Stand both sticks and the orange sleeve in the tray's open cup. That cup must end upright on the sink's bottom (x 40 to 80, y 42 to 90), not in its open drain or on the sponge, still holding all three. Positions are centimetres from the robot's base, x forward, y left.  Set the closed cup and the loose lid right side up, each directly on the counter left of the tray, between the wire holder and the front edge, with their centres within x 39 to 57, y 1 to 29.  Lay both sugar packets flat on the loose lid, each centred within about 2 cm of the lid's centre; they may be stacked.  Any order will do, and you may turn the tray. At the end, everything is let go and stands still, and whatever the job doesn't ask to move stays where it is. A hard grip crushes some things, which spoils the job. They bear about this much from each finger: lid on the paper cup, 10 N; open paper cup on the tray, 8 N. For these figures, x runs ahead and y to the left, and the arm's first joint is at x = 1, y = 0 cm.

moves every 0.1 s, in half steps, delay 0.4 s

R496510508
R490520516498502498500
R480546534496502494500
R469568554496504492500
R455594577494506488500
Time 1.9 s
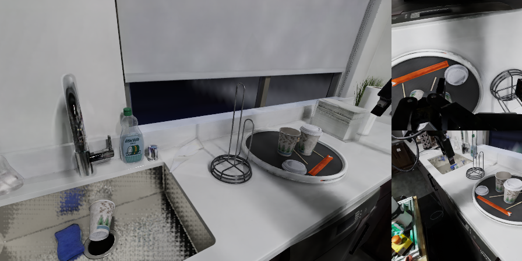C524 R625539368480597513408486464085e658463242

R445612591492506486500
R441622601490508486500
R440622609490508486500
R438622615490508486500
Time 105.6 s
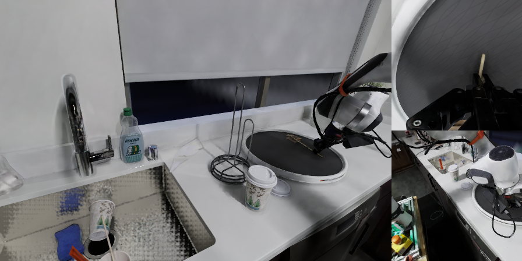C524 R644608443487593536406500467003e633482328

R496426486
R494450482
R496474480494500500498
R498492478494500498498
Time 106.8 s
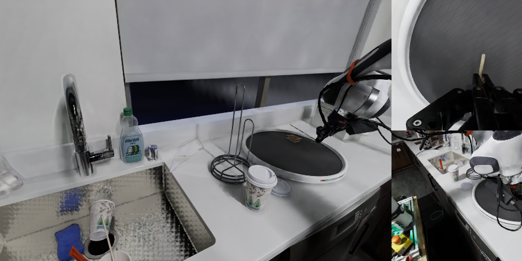C524 R644595445488592537405501468003e633477323

hold
hold
hold
hold
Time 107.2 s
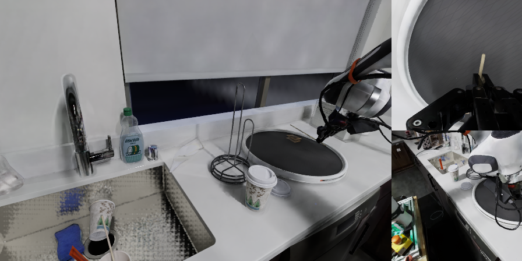C524 R644594443488593536405500468003e633476322

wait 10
R492492496494504502498
R484484490490508502498
R466464474478516506498
R449442461470524508498
R429416443458532513498
R417398431452538513498
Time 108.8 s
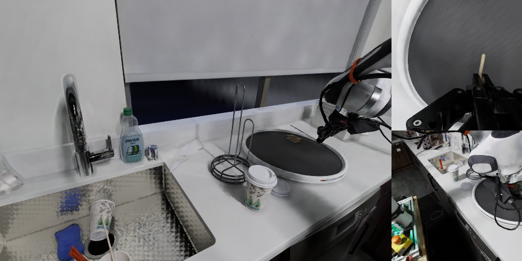C524 R644594443488593535405500468003e633476321

R413390423446542515498
R415388421444544513498
R413394419444544513498
R411400419446544511498
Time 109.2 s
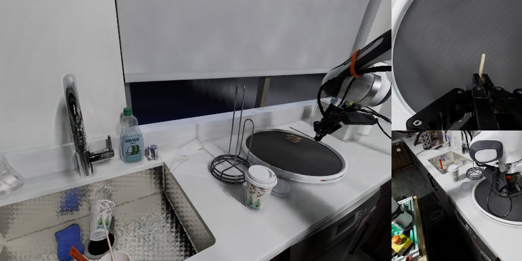C524 R635588437487597520403491479003e631473318

R403408413448542509498
R393414407448540509498
R379418400450540511498
R369420394452538511498
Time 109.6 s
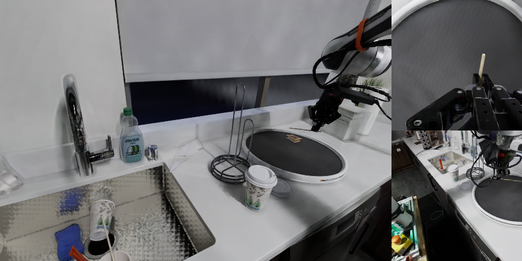C524 R621572424480598495402480503003e630470313

R362420390454538511498
R360418386454538513498
R360416384454538513498
R362418380452538513498
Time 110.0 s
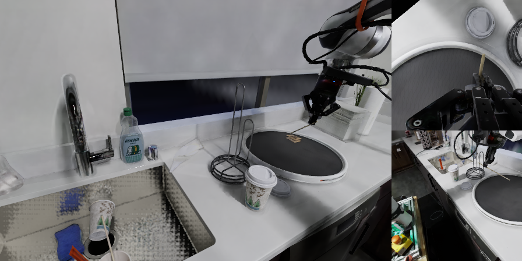C524 R606560409473593474406480527003e630468310

R364420376452538513498
R364422372452538513498
R362430374456534513498
R360434376460532511498
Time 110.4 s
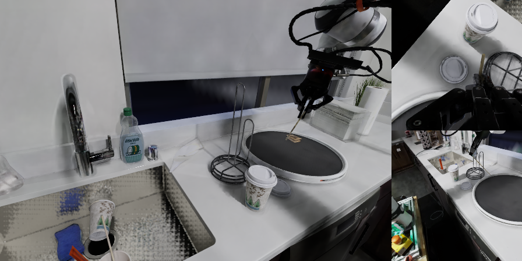C524 R585549393462583459413484548003e629466306

R352450386466526508498
R345462398474522506498
R335480412484518504498
R327492420490516502498
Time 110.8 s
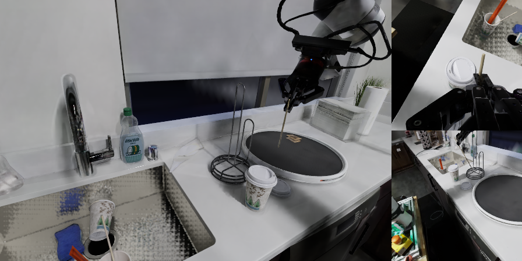C524 R564538377450570449423492564003e629463300

R323498426492514502498
R323498430492512502498
R325500436490512504498
R323506442486510504498
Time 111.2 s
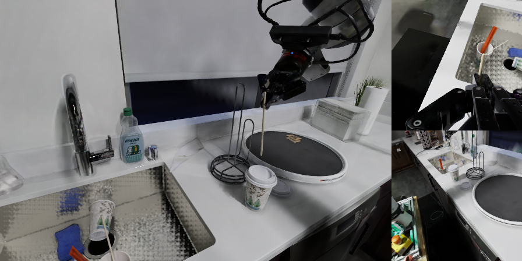C524 R540532362444562444428498569003e628462295

R317510451482510506498
R311512455478508508498
R307516457474508510498
R305518459470508512498
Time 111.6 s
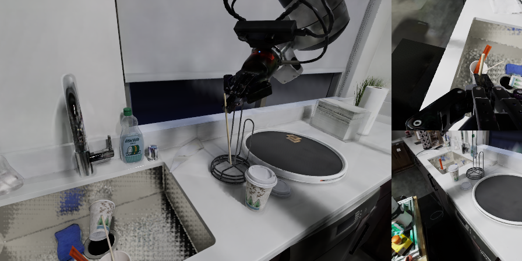C524 R515532348442559444430499571003e623462293

R311526463470508512498
R317534465470506512498
R338554472474506510498
R352570478476506508498
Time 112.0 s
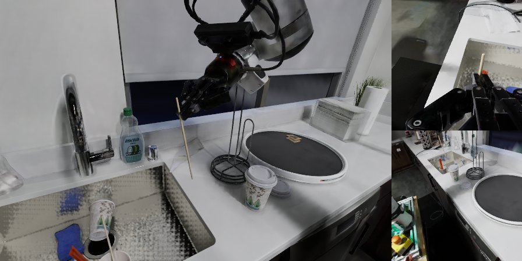C524 R490533337439551439431502572003e613467297

R380588488482506506498
R402600495484506506498
R428604503490506506498
R446604509492506506498
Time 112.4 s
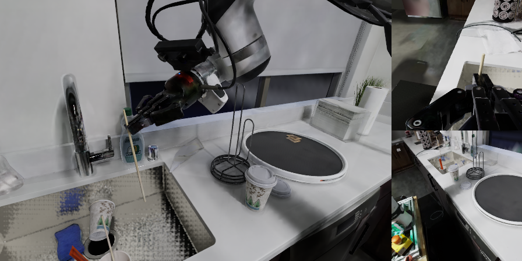C524 R467539329436539434431508572003e600476303

R462602513496506504498
R472598514496506504498
R478588514498506504498
R480580514498506504498
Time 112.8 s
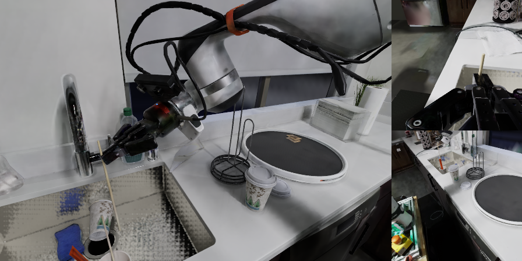C524 R456554325435534432431512571003e590487307

R480560512498506504498
R480544512498506504498
R480524514498506504498
R480510514498506504498
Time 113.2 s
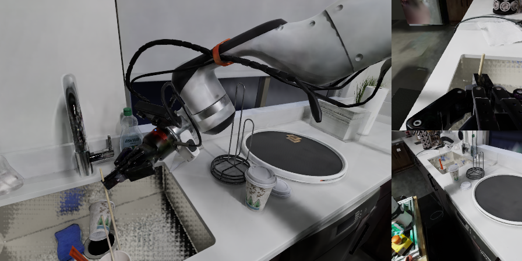C524 R455570325435533431431512571003e586494310

R480502514498506504498
R480500512498506504498
R482500510498506504498
R486504508498506504498
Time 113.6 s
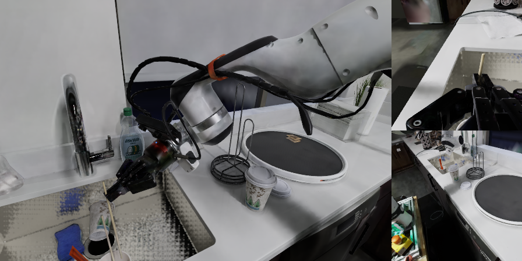C524 R455577325435533431431512571003e585498311

R490506506
R494504504
hold
hold
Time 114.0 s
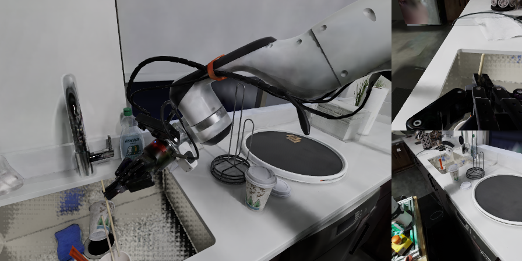C524 R453576326434532432432512572003e584498312

hold
hold
hold
hold
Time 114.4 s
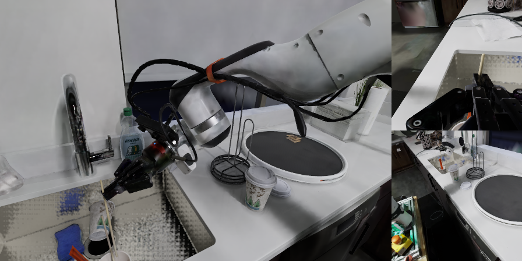C524 R452577327432531433433511573003e584500312

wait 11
R502504500
R500510502
R498524504
R494538508
R492558510
R488574514
R486584516
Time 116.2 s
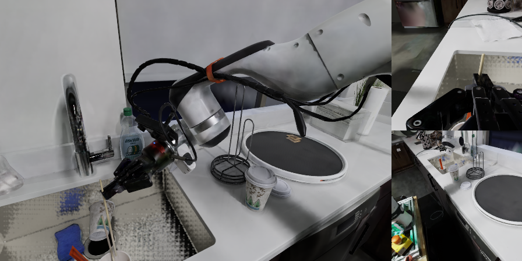C524 R452577327432531433433511573003e584500313

R486590518
R486588518
R486582516
R484572514
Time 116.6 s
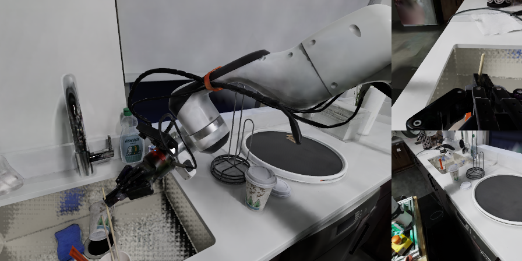C524 R452584327432532433433512573003e583503313

R484566514
R484554512
R484546510
R486534508
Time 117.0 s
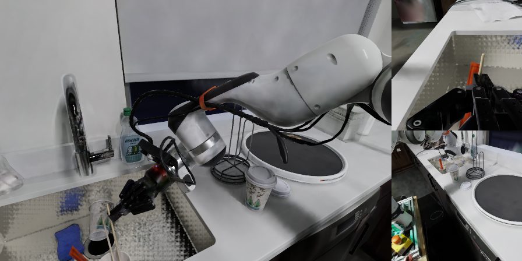C524 R453597328433532433433513573003e580511316

R486526508
R488516508
R488508508
R490504508500500504536
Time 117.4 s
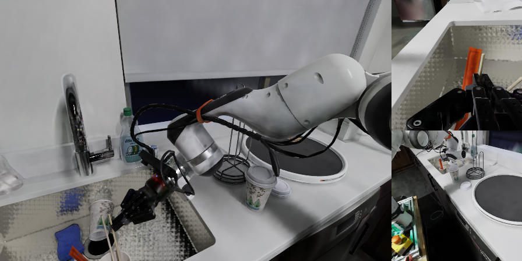C524 R452605329433532433433512573003e578517317

R490502508500500502536
R492504506500500502533
R492506506500500502524
R502498512498500502516
